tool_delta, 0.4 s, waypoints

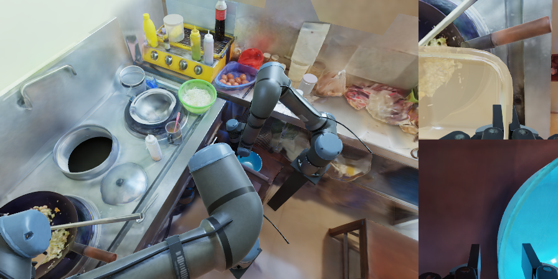R 220 1302 719, 24 95 -19, 77 -31 -57, 35. L -450 611 21, -14 99 8, 85 16 -51, 5. Camera 1048, 1 84 55, 100 -1 0

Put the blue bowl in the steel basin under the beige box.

R499500513500500500499 L500500500500500500495
